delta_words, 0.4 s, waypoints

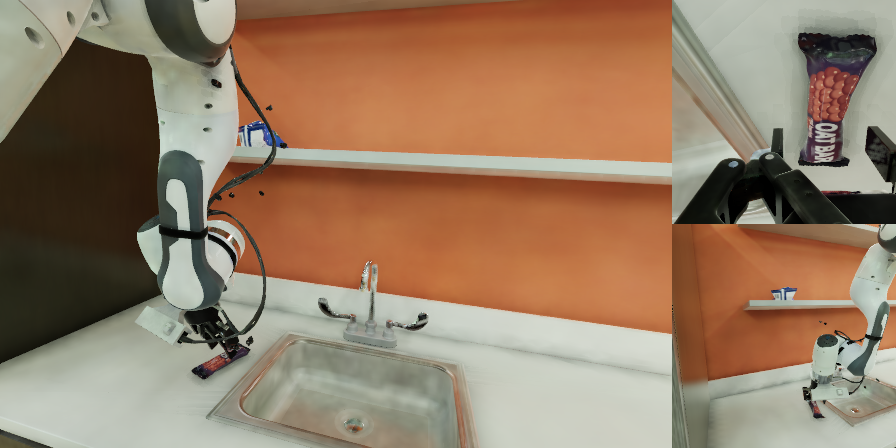R -239 410 709, 24 90 35, -84 1 55, 63. Camera 454, 1 15 99, 100 -5 0

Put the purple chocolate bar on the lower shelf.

R left 3 down 26 away 7 tipleft 1 open 1
